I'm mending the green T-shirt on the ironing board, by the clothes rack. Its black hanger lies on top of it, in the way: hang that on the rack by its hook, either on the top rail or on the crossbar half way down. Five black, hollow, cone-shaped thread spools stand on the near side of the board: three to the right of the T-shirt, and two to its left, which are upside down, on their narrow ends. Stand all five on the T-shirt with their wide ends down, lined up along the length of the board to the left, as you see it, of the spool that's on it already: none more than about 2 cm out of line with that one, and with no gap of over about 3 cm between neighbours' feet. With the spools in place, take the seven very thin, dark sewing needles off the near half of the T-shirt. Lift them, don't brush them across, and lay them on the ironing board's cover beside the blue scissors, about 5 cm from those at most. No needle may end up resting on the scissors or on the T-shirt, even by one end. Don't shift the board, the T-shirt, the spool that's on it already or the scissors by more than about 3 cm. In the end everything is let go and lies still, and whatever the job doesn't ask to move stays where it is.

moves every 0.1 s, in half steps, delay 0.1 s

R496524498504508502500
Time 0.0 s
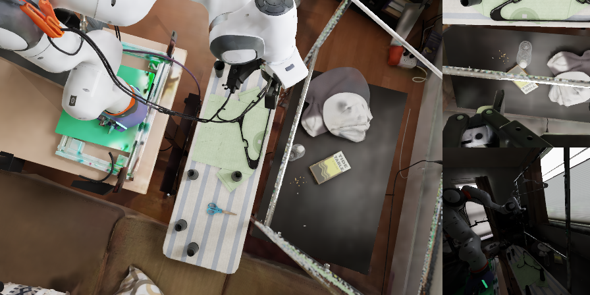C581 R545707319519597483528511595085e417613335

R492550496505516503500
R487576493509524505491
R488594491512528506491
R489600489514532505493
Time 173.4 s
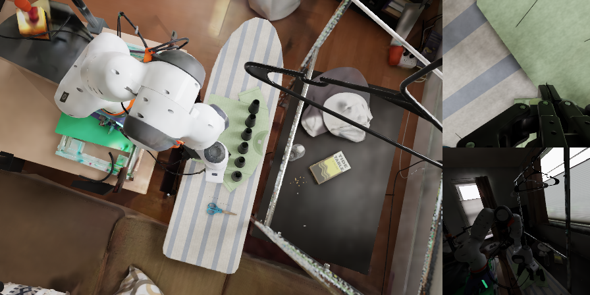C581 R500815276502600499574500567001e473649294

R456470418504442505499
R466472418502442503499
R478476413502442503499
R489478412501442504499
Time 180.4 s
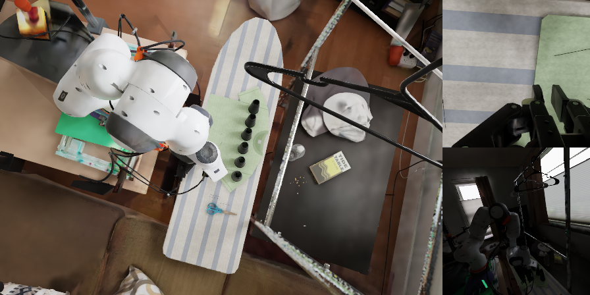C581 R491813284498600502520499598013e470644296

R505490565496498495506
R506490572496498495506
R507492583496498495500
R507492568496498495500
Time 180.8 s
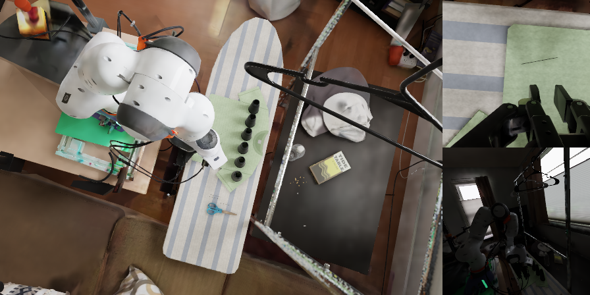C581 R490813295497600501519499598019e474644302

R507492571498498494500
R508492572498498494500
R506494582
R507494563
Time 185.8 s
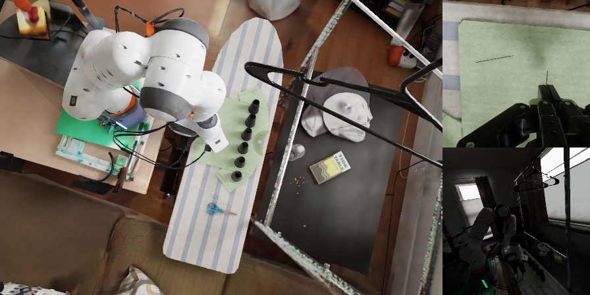C581 R493814302501600498520502598001e479647310

R488476426
R493478414
R495478425502496503499
R497478421
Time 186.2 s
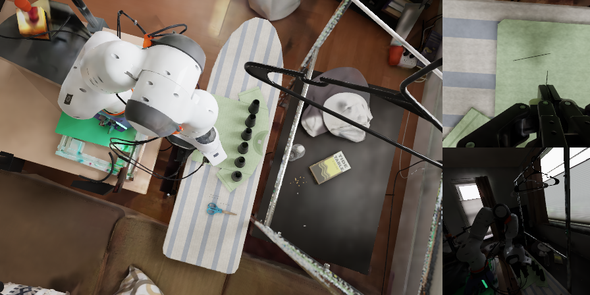C581 R492814290501600499521501598001e475646301

R498478420502498503499
R499478412
R499478424
R501478420
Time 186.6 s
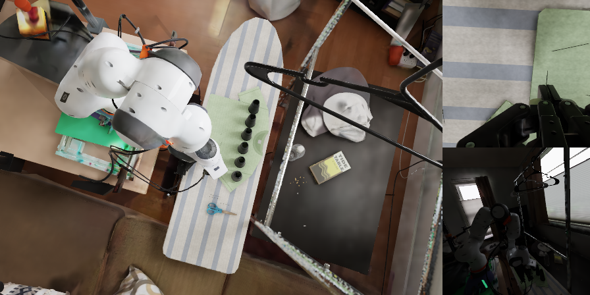C581 R493813278501600499523501597001e471645294

R505480419504496502499
R509480414504498502499
R508482430
R516484429
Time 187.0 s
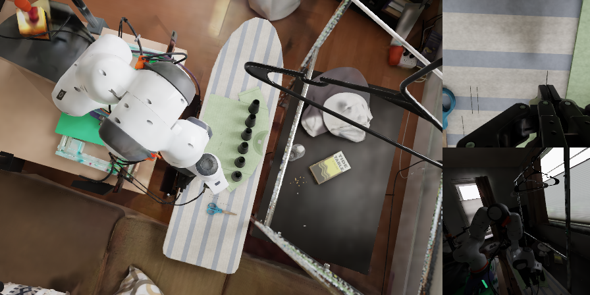C581 R494813265500600498524501597001e466645288

R524486430
R534488423
R529492437504496502499
R536496436
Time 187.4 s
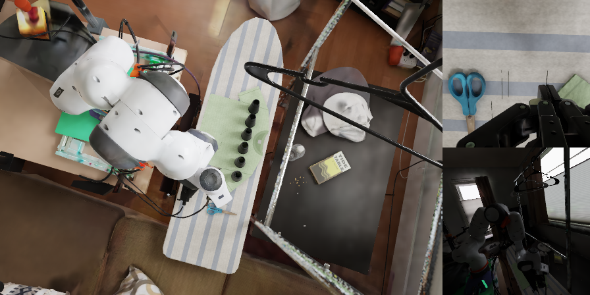C581 R498811254500600498525502597001e463646284

R544500440
R556500436506496501499
R548500447506496501499
R541512452506498501499
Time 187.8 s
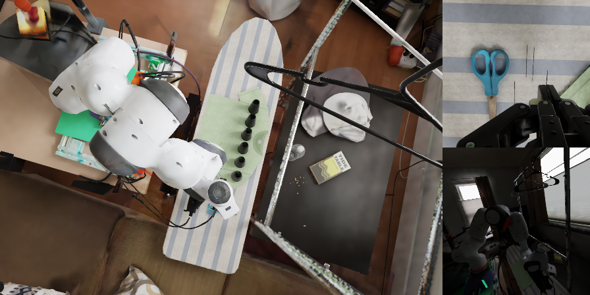C581 R505811245500600498525502597001e463649281

R533524461506498501499
R529528469506496501499
R521532481506496501499
R513532490507496499499
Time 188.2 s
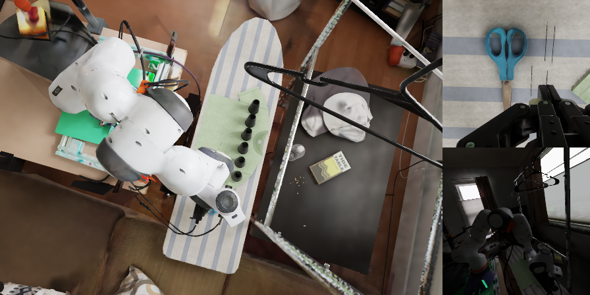C581 R509816239500600498525503597001e465654278

R506526498507496499499
R504516499506496501499
R504510499504496499499
R504506499
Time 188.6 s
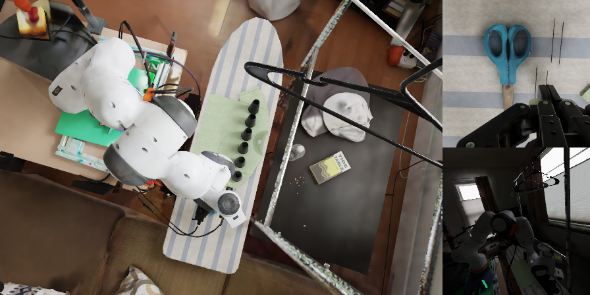C581 R509821239499600498525502597001e466658276

R504504499
R504506499
R504508499
R504504499
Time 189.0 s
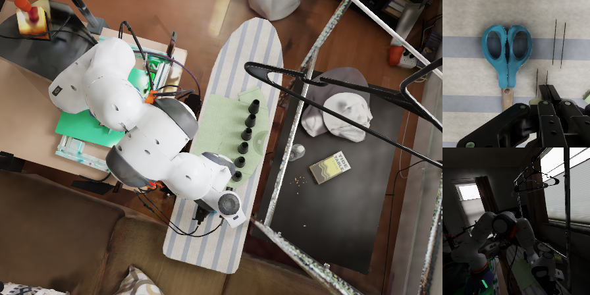C581 R509823239498600499525501597001e467660276

R506498498
R506494498
R506490498
R506490498
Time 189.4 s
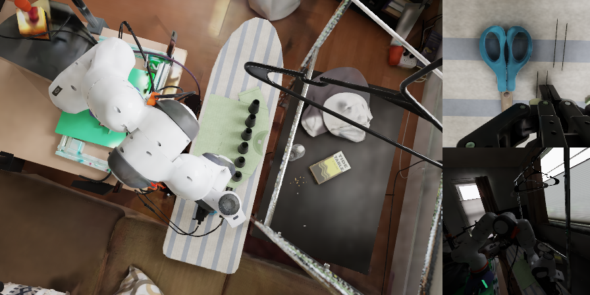C581 R509824239498600499525501597001e467661275

R506490498
R504490499
R503490500
R501492502
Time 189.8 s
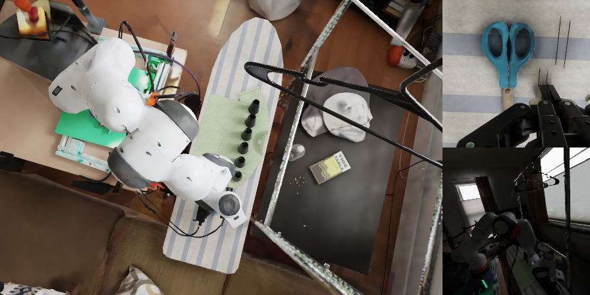C581 R509824239499600499523501597001e467661275

R500492503
R500492503
R500494503
R498494504
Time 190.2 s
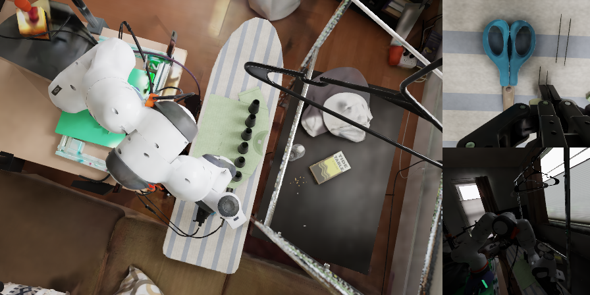C581 R510823238500600500524500597001e466661275

R497496505
R494498505
R494500505
R494500505
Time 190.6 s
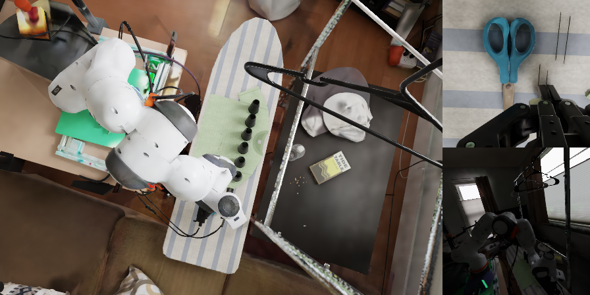C581 R510823239500600500524500597001e466661275

R495498504
hold
hold
hold
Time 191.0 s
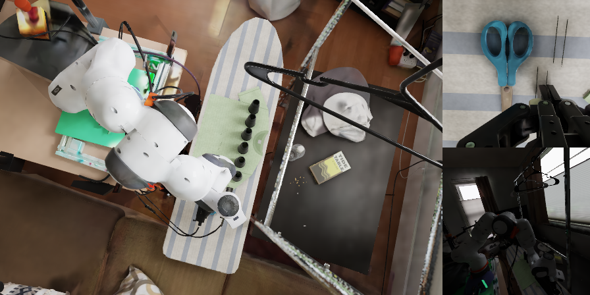C581 R510823239500600500524500597001e466660275

hold
hold
hold
R500502500500500500514
R500502500500500500507
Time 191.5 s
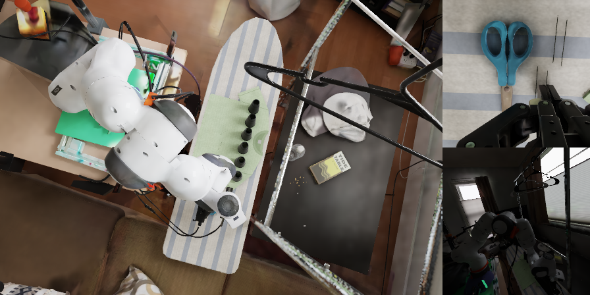C581 R510822239500600500524500597003e466660275

R500502500500500500505
hold
hold
hold
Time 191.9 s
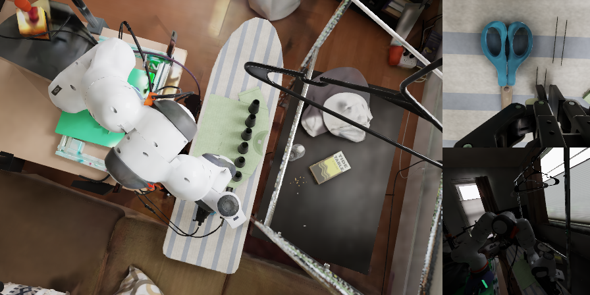C581 R510822239500600500524500597007e466659275

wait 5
R500476500
R500450500
R482436522500496500500
R463430544501490502500
R452436558501488502500
R446454573501484502500
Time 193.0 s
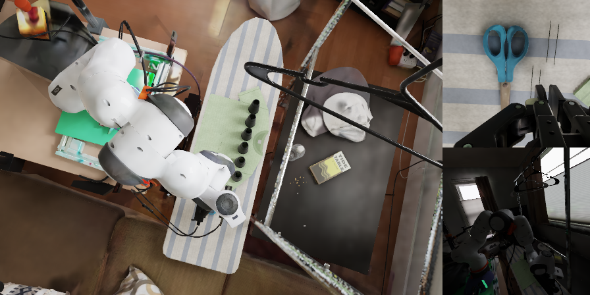C581 R507815242499600500521500598007e464654278

R446468580499480498500
R447480585498476497500
R459486568498478497500
R472488571498476497500
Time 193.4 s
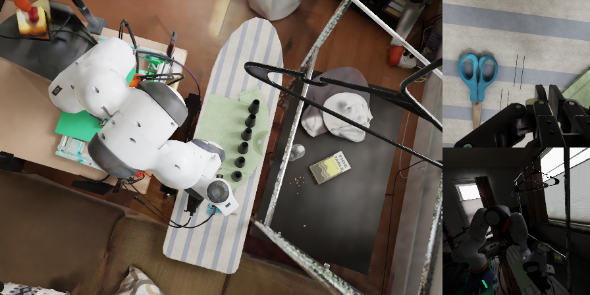C581 R499813255498600502513498599007e463648281

R486488572496472498500
R491488583495468497500
R497488568495474497500
R504488573496472495507
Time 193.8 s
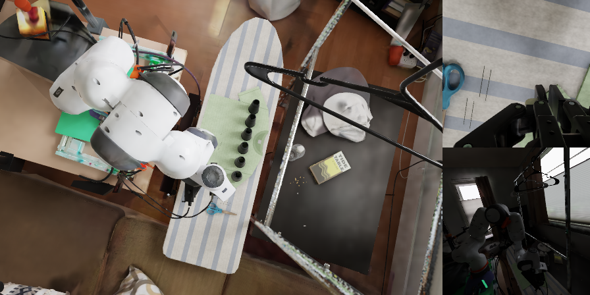C581 R496813266498600502501498600007e465646286

R512486574496470495507
R516488582496466495505
R515488567496472495500
R519488569498470497500
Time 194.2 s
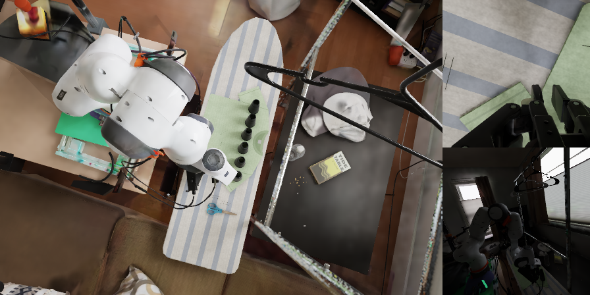C581 R497813279498600502488498599014e469645292

R523490571498470497500
R528490577496466495500
R527490563496472495500
R527492567496470495506
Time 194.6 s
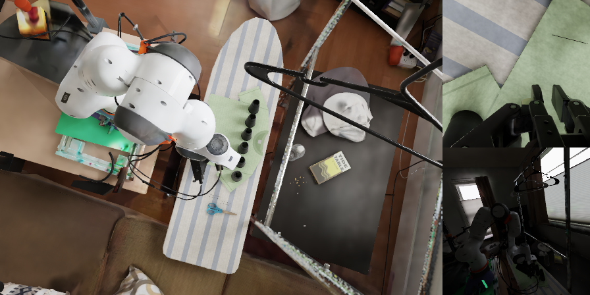C581 R500813290498600501474498597015e473645300

R528492572498470494506
R532492579498468494500
R526492566499472496500
R527494567499470496500
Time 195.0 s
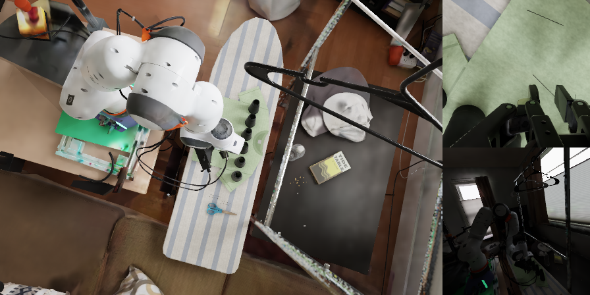C581 R503813302498600501461498592021e477645308

R530496571499470496500
R530498573499468496500
R526498556499476496500
R522516538499482496500
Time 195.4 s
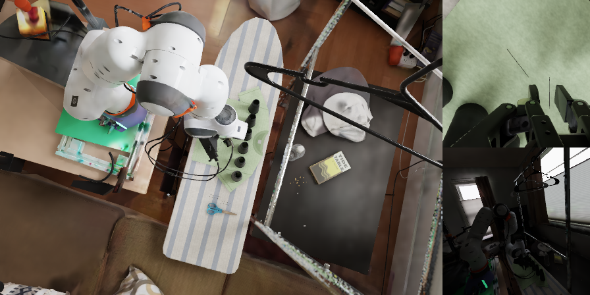C581 R505813313498600501449498586021e479645315

R519530518499488496500
R519540508499492496500
R520538502499494496500
R520542500499494496500
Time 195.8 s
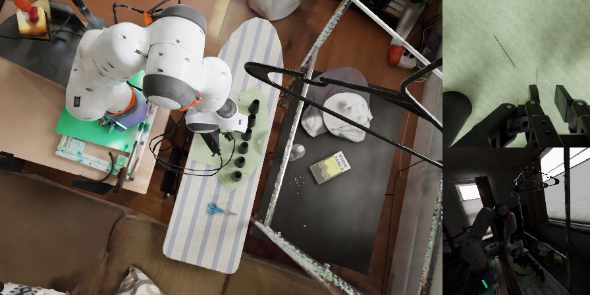C581 R505816316497600500446498584021e481647318

R520540500499496496500
R522534498499496493500
R522532498499496493500
R520532500501496494500
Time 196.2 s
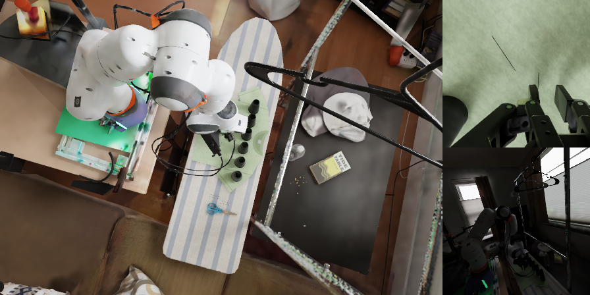C581 R506819316498600500446498584021e484650319

R520530500499496496500
R520528500499496496500
R520526500499496496500
R520526500499496496500
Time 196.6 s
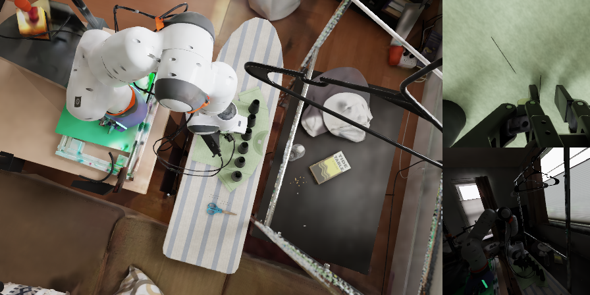C581 R505821316497600500446498584021e485653319

R520522500501498494500
R520518500499498493500
R520514500499498493500
R517512499
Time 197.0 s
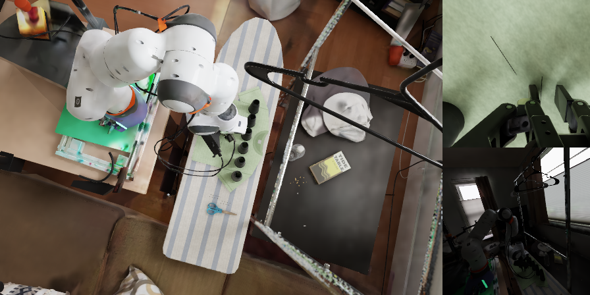C581 R506823316498600500445499584021e486654319

R517512499
R518512501
R514510502
R511508501
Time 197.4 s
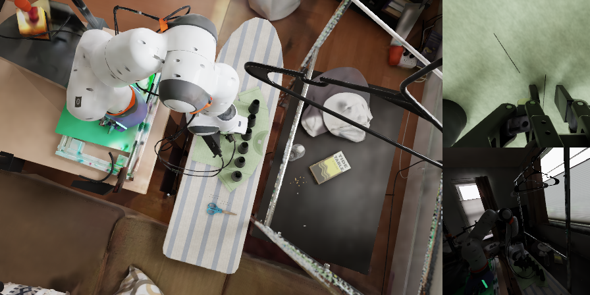C581 R507823316500600500445500583021e486655319

R507508502
R506508501
R506508501
R506508501
R506508501500500500479
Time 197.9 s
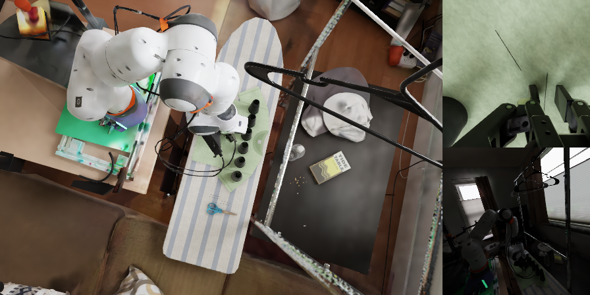C581 R507823316500600500445500583021e487655320

R506508501500500500479
R504508499500500500482
R503508498500500500492
R502506496
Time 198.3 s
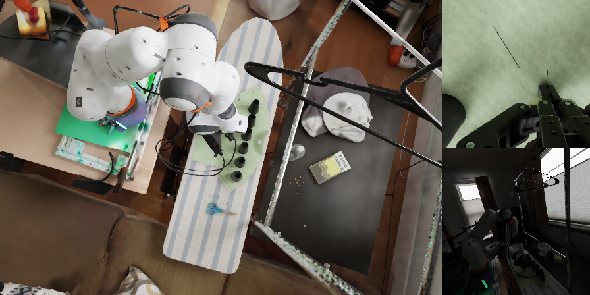C581 R508823316500600500444500583001e486655320

R502506496
R502506496
R502506496
R502506496
R502506496
R502506496
R502482496
R502456496
R493434465500494500499
R482416435501486502499
R462424410501478504499
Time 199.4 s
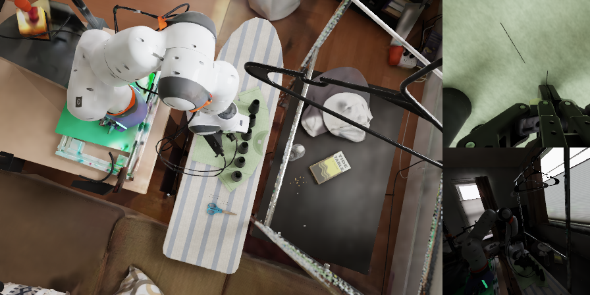C581 R509820314502600499442501582001e484652317

R451438396501476504499
R447456397501474504499
R453470427501480504499
R457476432501478504499
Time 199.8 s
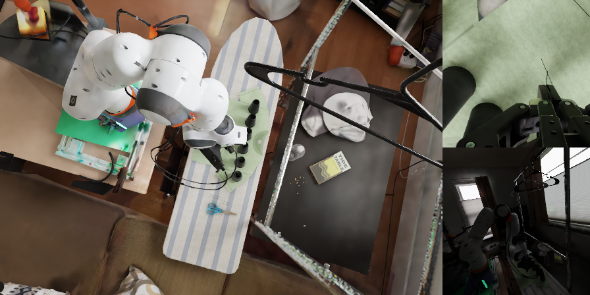C581 R505815298502600499434502575001e479647307

R460478432501476504499
R458478421501474504499
R466478430501480504499
R468478421501480504499
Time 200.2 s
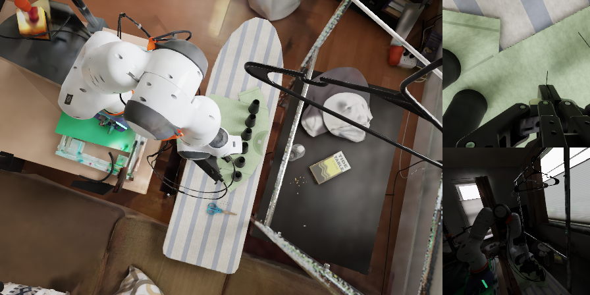C581 R500814288501600500426501567001e475647299

R470478419500476503499
R471478414501474502499
R476480430501478502499
R475480426501478502499
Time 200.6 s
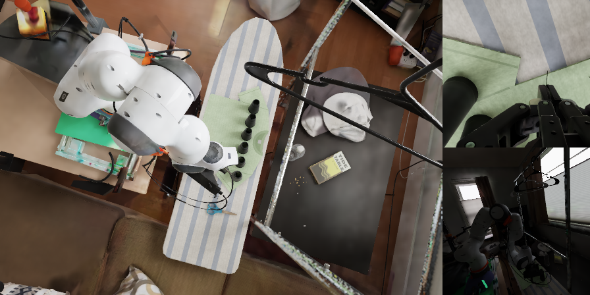C581 R496814276501600500419501559001e469647290

R474480421500476503499
R473482414500474503499
R477482429500478503499
R475484426501478502499e426490444
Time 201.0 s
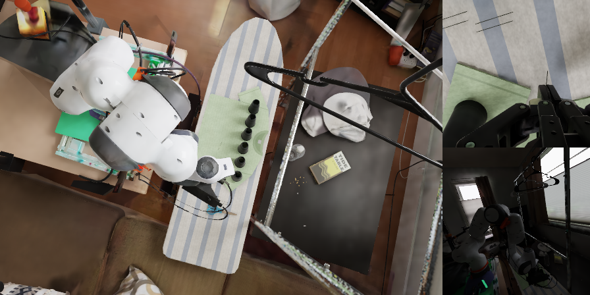C581 R493813264501600499414501550001e461647282

R472486423502476503499e422494442
R472486413501474502499
R476488424501480502499
R475492423501478502499
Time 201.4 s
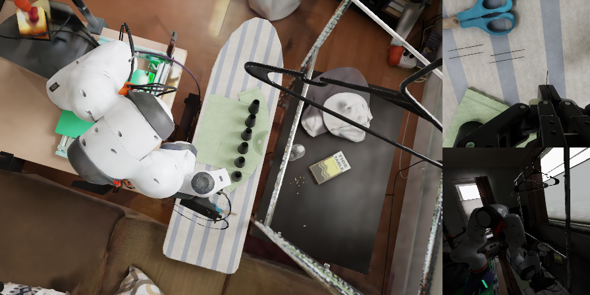C581 R489812252501600500409501541001e452647274

R475498423501476502499
R476500417501474502499
R480500432501478502499
R482514441501482502499
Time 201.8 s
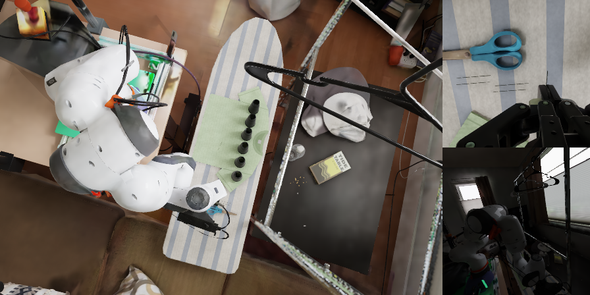C581 R486812241501600500405501531001e445648269

R484524454501484502499
R488530461501486502499
R493534475501490502499
R495532484501494502499
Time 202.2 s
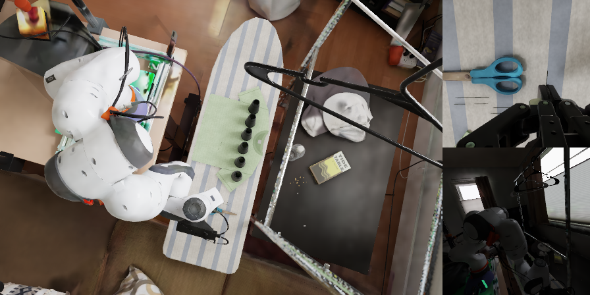C581 R484816236501600500403501526001e442652265

R496528488
R495518491
R497514490
R497512490
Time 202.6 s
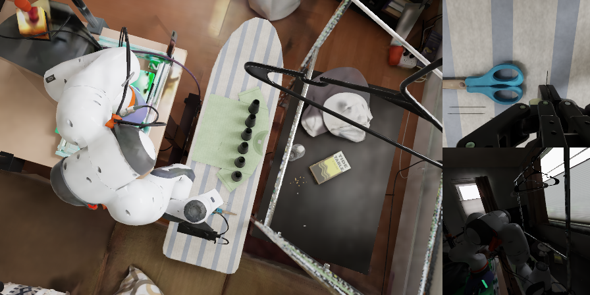C581 R484820235500600501403500526001e443656262

R498510491
R498512491
R499512493
R501508492
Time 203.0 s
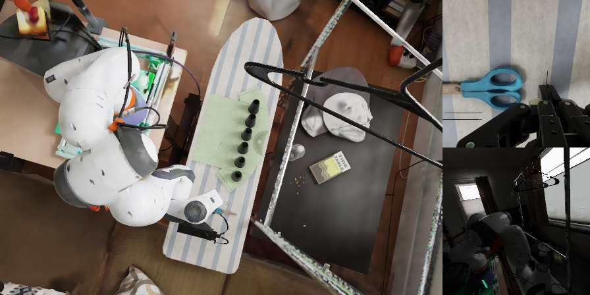C581 R483823235499600501403499525001e444658262

R502502493
R502498493
R501494492
R501494492
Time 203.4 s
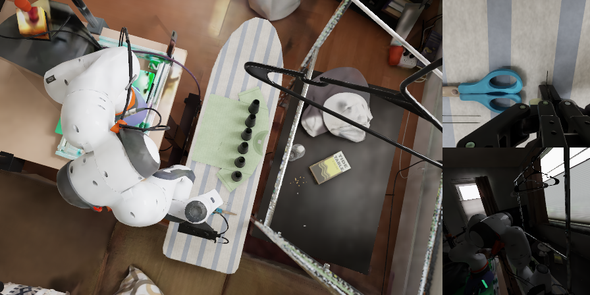C581 R484824235499600501403499525001e444659261

R501494492
R501494494
R500494497
R499496498
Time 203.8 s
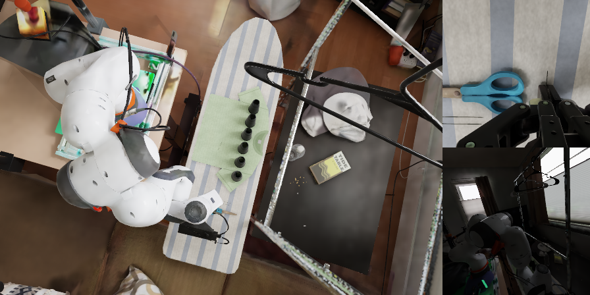C581 R484824234500600500403500524001e444659261

R500496500
R499496498
R500496500
R500496500
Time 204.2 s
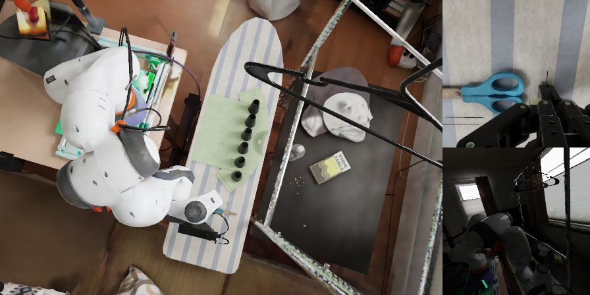C581 R484824234500600500403500524001e444659261

R498496501
R498496501
R498496501
R498496501
hold
hold
R498498504
R498500504
R498500504
R498500504
R498500504
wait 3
